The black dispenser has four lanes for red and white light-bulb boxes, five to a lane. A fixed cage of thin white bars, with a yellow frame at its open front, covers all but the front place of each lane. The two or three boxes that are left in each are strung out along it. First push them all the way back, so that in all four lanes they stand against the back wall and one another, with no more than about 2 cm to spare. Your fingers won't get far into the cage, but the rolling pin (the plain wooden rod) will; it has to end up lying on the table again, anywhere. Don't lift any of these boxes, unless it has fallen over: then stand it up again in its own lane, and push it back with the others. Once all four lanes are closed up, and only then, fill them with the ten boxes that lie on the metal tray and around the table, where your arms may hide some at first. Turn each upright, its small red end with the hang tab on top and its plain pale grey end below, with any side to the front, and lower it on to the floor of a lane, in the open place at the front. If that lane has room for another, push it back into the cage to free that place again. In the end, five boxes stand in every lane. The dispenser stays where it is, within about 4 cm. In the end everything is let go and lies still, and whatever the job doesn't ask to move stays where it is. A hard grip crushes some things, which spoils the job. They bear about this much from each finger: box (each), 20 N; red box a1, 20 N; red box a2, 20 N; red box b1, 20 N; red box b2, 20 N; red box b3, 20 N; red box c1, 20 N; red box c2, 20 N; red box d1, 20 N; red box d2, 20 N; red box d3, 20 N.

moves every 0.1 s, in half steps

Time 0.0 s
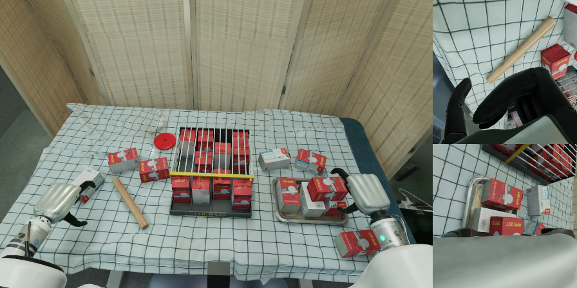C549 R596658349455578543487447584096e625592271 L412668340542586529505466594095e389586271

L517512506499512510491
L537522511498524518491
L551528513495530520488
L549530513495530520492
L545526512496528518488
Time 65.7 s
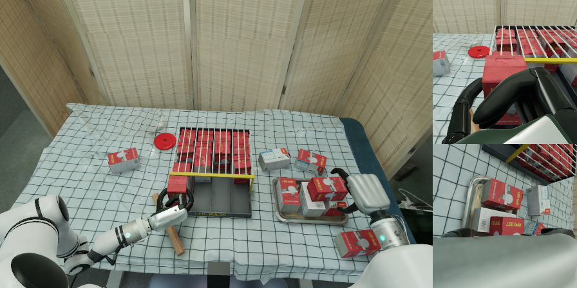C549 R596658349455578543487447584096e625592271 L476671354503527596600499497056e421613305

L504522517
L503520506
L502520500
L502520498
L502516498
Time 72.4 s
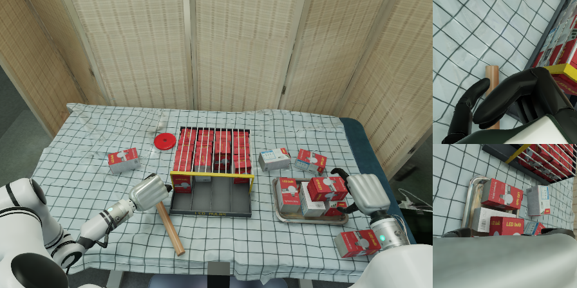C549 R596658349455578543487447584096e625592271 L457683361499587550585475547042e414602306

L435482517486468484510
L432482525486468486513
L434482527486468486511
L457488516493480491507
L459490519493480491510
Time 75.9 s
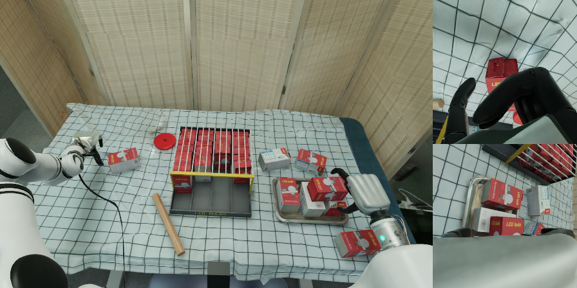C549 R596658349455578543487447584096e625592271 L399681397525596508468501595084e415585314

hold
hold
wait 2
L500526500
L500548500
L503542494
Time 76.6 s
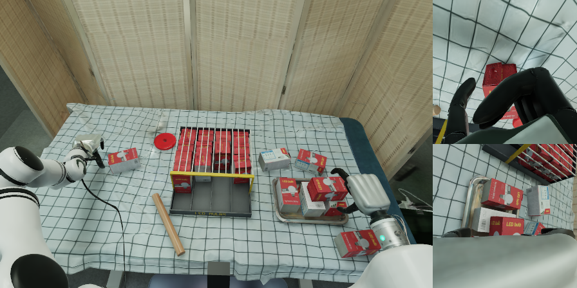C549 R596658349455578543487447584096e625592271 L399685398525597508469500595084e416589313

L510534497498502500500
L511528506
L514530500
L516516502
L518506504
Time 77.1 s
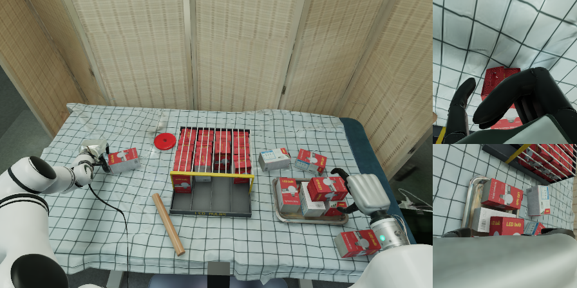C549 R596658349455578543487447584096e625592271 L402692398524597507469501595084e419596313

L519500509
L515500506
L511500506
L512502504
L511500506
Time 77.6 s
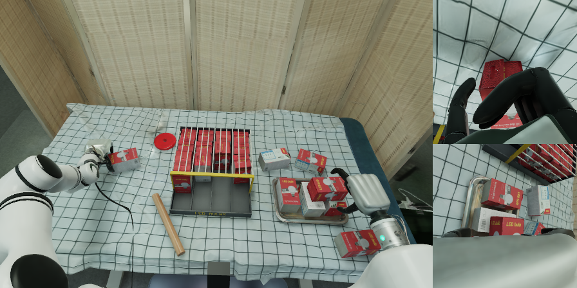C549 R596658349455578543487447584096e625592271 L405693399525597507469501595084e421596314

L513500506
L509500505
L504500503500500500494
L500498502500500500494
L500498502500500500488
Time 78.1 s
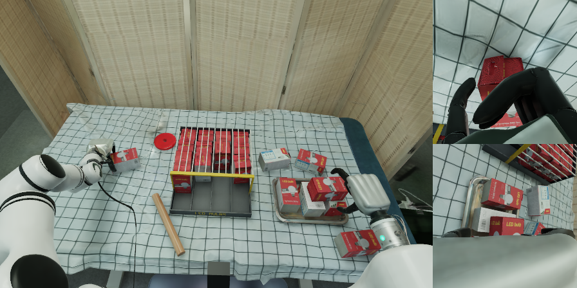C549 R596658349455578543487447584096e625592271 L407693399525597507470501595081e422596315

L500498502500500500488
L500498502500498500488
L500498500500498500488
L502498500500500500488
L500498502500500500488
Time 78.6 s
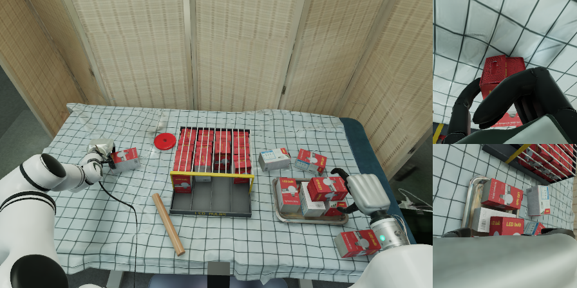C549 R596658349455578543487447584096e625592271 L407693399525597507469501595058e422596315

L498498502502500500488
L500500500500500500488
L500502498500500500494
L500502498500500500494
L500500500500500500494
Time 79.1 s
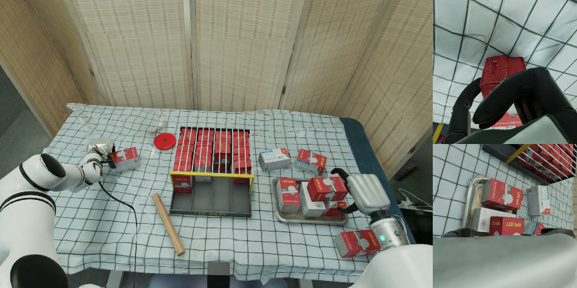C549 R596658349455578543487447584096e625592271 L407693400524597507469500595057e422595315

L500500500500500500504
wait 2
L503474492501504504500
L506446485503508508500
L512440475508516517500
L517450462511524524500
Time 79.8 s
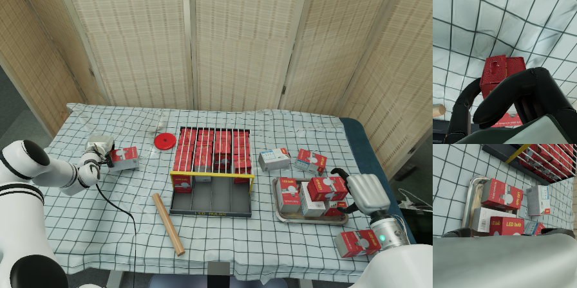C549 R596658349455578543487447584096e625592271 L410685395517598508478496598057e418587315

L530466448511528526500
L525464449513526526500
L527464449513526524500
L530466448515526524500
L532468448515526524500
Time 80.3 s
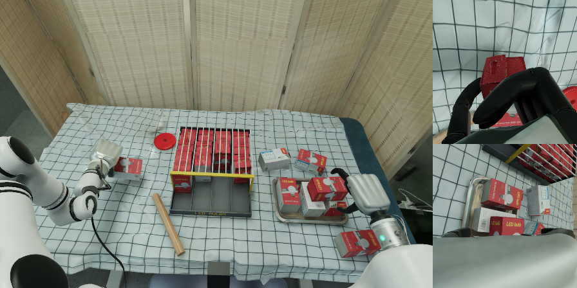C549 R596658349455578543487447584096e625592271 L417677382498599516503484599057e415583314

L538472447515526524500
L542474447517526523500
L546478446517526521500
L527488467509516511500
L531488468509516511500
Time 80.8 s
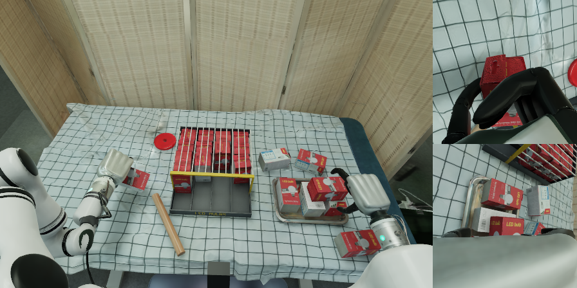C549 R596658349455578543487447584096e625592271 L427671369484594531529475592057e414589312

L538480461515520520500
L535492468511514512500
L534490470511516510500
L544484462516522516500
L537492469511516510500
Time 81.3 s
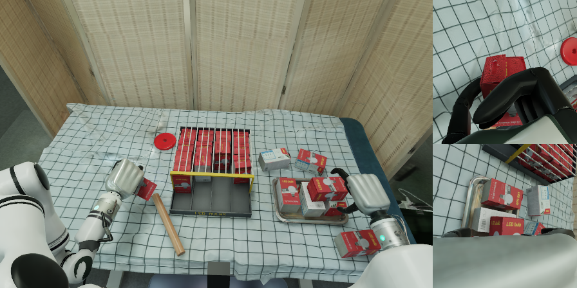C549 R596658349455578543487447584096e625592271 L437667361477587545547470583057e416597311

L538492473511516510500
L547486468518520519500
L538494473511516510500
L540496475511516508500e493528479
L550490473518522517500e493534475
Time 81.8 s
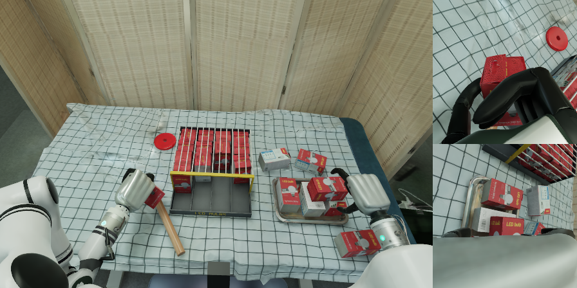C549 R596658349455578543487447584096e625592271 L447664355474576559564467570057e418604309

L543498478509516507500
L543498482511516508500
L553492479520522515500
L572496474520528517500e505530480
L571496480520526517500e501524482
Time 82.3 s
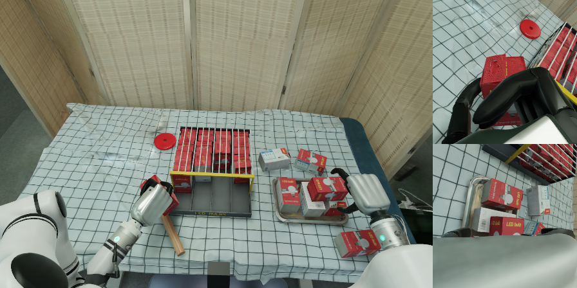C549 R596658349455578543487447584096e625592271 L461663349477563574580468551057e421611306

L569502483520526517500
L570504488520528519500
L570508494518528519500
L569508499518528519500e521508507
L566512503519528523500e519504509
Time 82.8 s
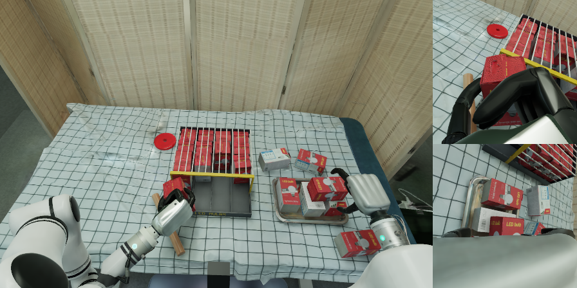C549 R596658349455578543487447584096e625592271 L476664348486547587593475528057e426615306

L560512506519526523500
L538508503511516512500
L532510504509514511500
L533512507510516516500
L533512509510516516500
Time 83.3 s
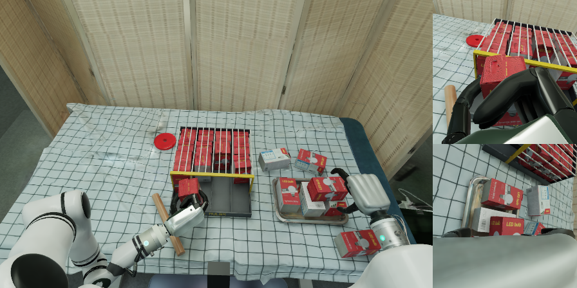C549 R596658349455578543487447584096e625592271 L487667350496534594599488509057e431614309

L522508505507510509500
L516506504505508507500
L516508504505508509500
L515508506505508509500
L514508504505508509500
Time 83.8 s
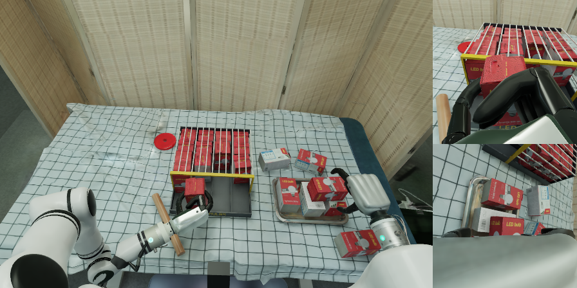C549 R596658349455578543487447584096e625592271 L491669351500529596600495502057e433614311

L514506504505508507500
L514506504505508507500e498496502
L514506504503506506500e496496501
L505504505503504505500
hold
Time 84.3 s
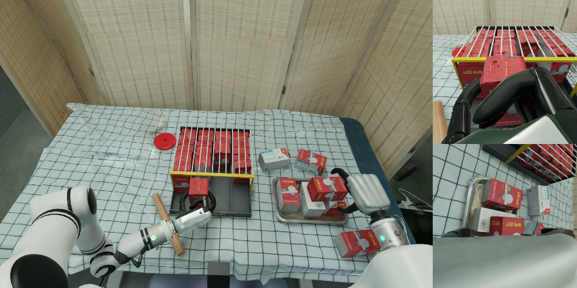C549 R596658349455578543487447584096e625592271 L493670352503526597600500497057e433613311

hold
hold
hold
L502512512499500504500
L503522523499498508500
L501516520501498506500
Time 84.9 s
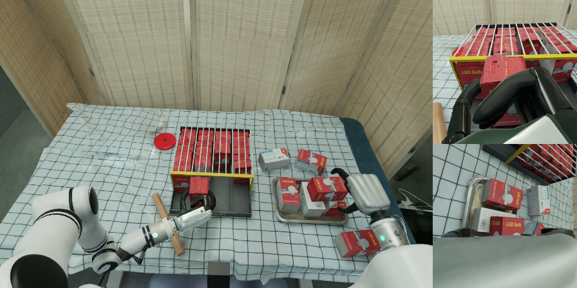C549 R596658349455578543487447584096e625592271 L493673355502526596600503497057e434614311

L503516508
L501520504
L500516500
L500514500
L500514500
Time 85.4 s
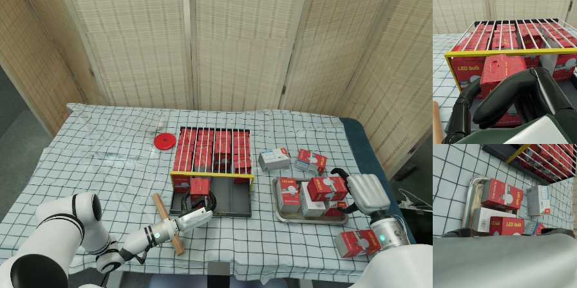C549 R596658349455578543487447584096e625592271 L494676356502526597600503497057e435617309

L498514498
L498512498
L500512500
L500512500e490510486
L500512500e488508488
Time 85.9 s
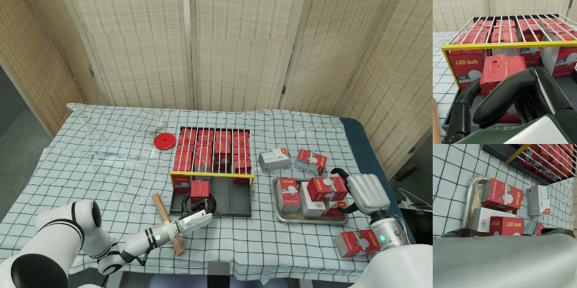C549 R596658349455578543487447584096e625592271 L494679355502526597600503497057e435620306

L498506500
L498504500
L498504500
L500504500
L500504500
L498504500
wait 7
L500504500498500502514
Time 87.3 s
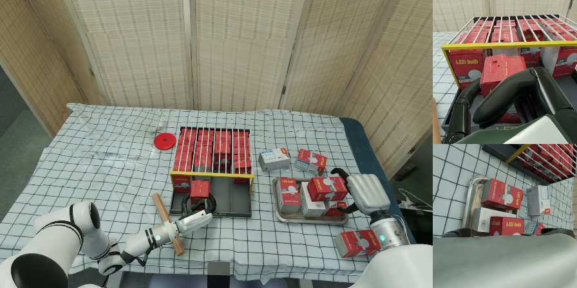C549 R596658349455578543487447584096e625592271 L494679356502526597600503497057e434620305

L500504500498500502514
L500502500500500502506
L501488504
L501490504
L502494502
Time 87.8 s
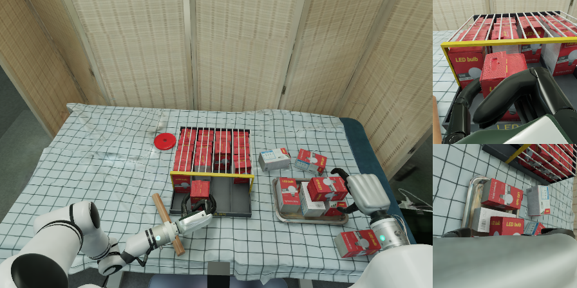C549 R596658349455578543487447584096e625592271 L494680355502527596600504497061e434620306

L500488474500500498508
L498480445500500498508
L498494439490502499490
L497506449484500502488
L497536477479500505488
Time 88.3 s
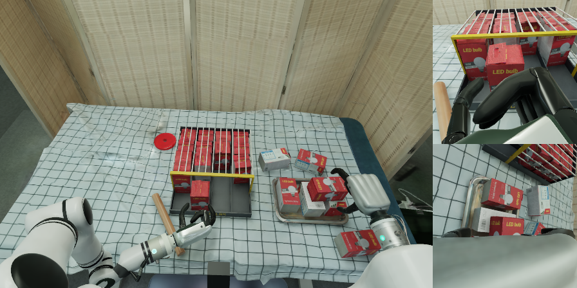C549 R596658349455578543487447584096e625592271 L493680344502533594600504497057e431618306

L500562500473500504488
L501560510479498507488
L505546523483500506488e504500501
L504540541483500504488e505496507
L502520561492500503488
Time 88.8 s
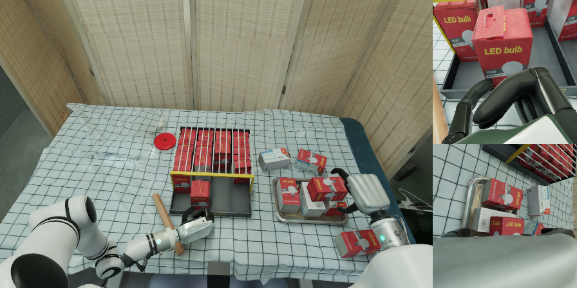C549 R596658349455578543487447584096e625592271 L493692349500550587600506497034e433618307

L504506561500500502493
L505500539
L506502529
L506502531
L504498533
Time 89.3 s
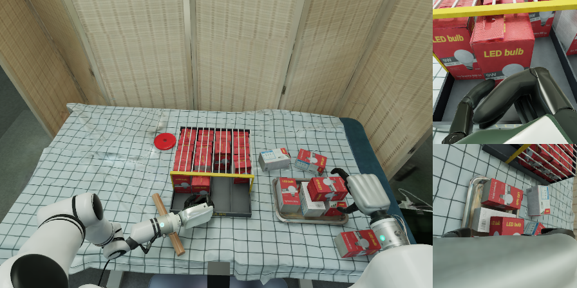C549 R596658349455578543487447584096e625592271 L493692362499550586600507497026e436617309

L505500525
L505502521
L505502509
L503502505
L503502508
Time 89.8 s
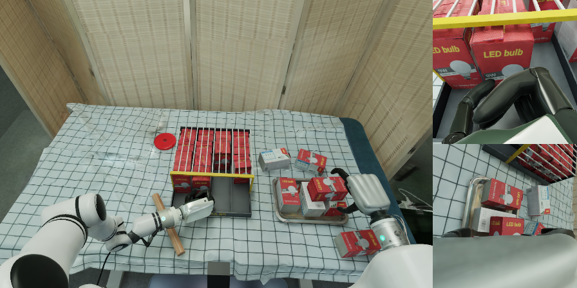C549 R596658349455578543487447584096e625592271 L494692366499550587600507497026e437618309

L502502512
L505504511
L505504509
L503502506e494502497
Le492500497
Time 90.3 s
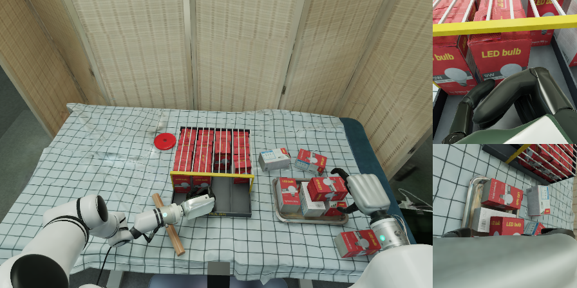C549 R596658349455578543487447584096e625592271 L495692369500550587600507497026e438618308

hold
hold
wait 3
R494498529494498499500 L493492479496496497500
R486496559490496497500 L488484456495494495500
R482490574490494497500 L488480444491494493500
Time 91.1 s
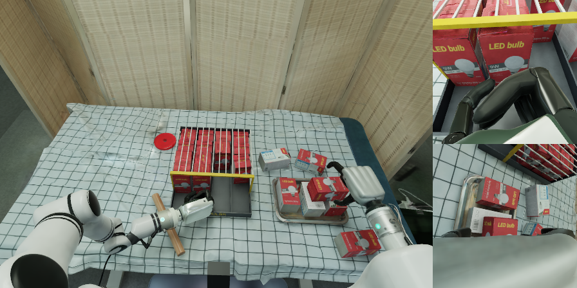C549 R595658357456581539485451586096e625589276 L493690363498552585600506499026e434616309

R487494549492496497500 L491484464495496493500
R489498547492496497500 L483486475493492491512
R485504561488496496500 L474484472489488488512
R482502574488494496500 L470482470486486486506
R487500549492496497500 L478486483491490491500
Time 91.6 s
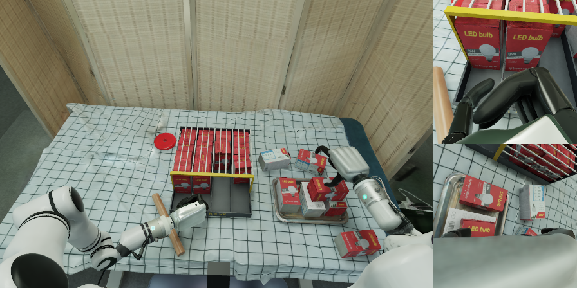C549 R591658371456585530481459589096e622584287 L487687356495559580600498508030e426612309

R489504547493498495495 L476486485491490491511
R487512561489496494495 L469482479488488488511
R482510574489494494500 L461480476488486486507
R487508549492498497500 L474488484491490491500
R484514544492498497500 L472488486491490491512
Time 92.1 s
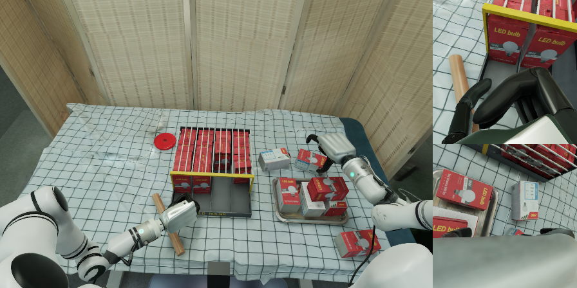C549 R588661384459588522478467592094e617582296 L479684352493567574598490518040e420610307

R482522556489498494500 L464484483489486488512
R478522568489496492500 L456482482488484488507
R483514546492498497500 L472488486491490493500
R484522542493500495500 L469486490491490493512
R481534550489500492500 L461484487488488488512
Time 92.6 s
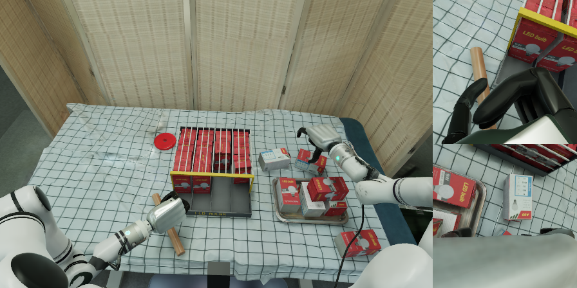C549 R584666397463592514475476594094e610584305 L470680348491575566594485530052e414606305

R472538559487500492500 L452482485488486488507
R481528538491500495500 L469488490493492493500
R481534532493502493500 L469486490491490491511
R481548538489504488500 L461482487488486488511
R468556542487504490500 L452480485488486488508
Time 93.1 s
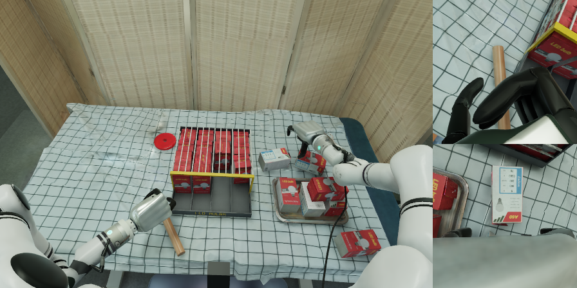C549 R579675409470595506476486596094e599590313 L460677345491582557588480543062e408601302

R478538527491502493500 L469488490493490493500
R489518509 L461484489491488491512
R498504502 L448478483484482484511
L451480487489486488507e471470478
L454482485489486488512e473470476
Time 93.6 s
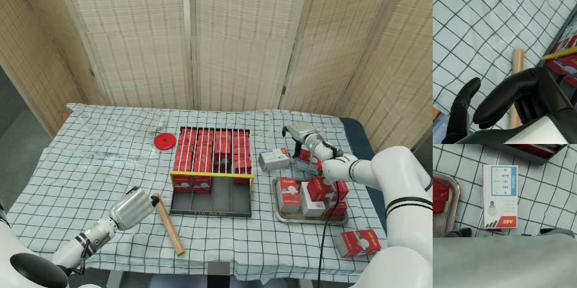C549 R577679411472596504476489597094e594594315 L448673342493588547580477555073e402594298

L444478480484482486512
L453480487489486490507
L454480485489486488508
L446478480484480484508
L454480485489484490505
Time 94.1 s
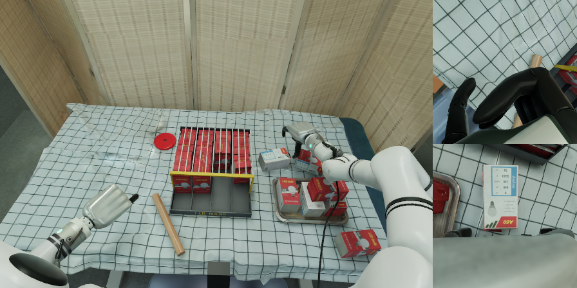C549 R577679411472596504476490597094e594594315 L435668338498594534568476570084e397585293

L458480486489486490500
L456480482488486486500
L454480485489486488500
L477490491495492495500
L483490494497494495500
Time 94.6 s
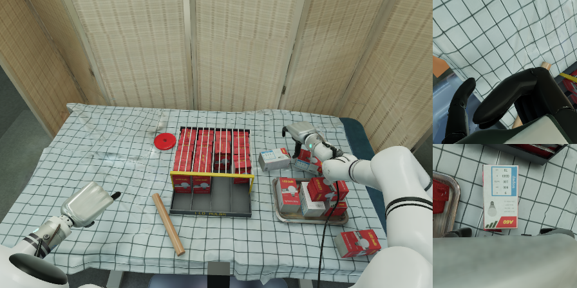C549 R577679411472596503476490597094e594594315 L426664335503596526558477578084e394578291

L481490489493492493500
L477490491495492495500
L485492494495494495500
L487494494497496495500
L488494496496496497500
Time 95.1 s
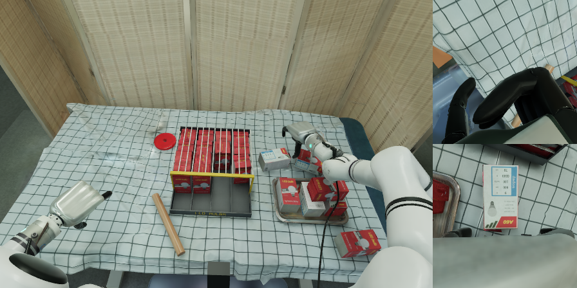C549 R577679411472596503476490597094e594594315 L421663333506597522552478583084e394575289

L491494495496496497500
L491494495497496495500
L491496495
L494496497
hold
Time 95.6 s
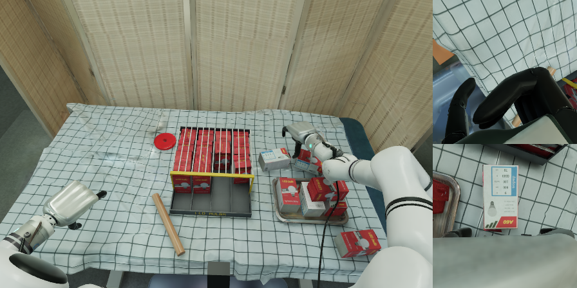C549 R577679411472596503476490597094e594594315 L418662332507598520550479584084e394573289

L504498501
L504498499
L504498499
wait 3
R498524498
R494548497
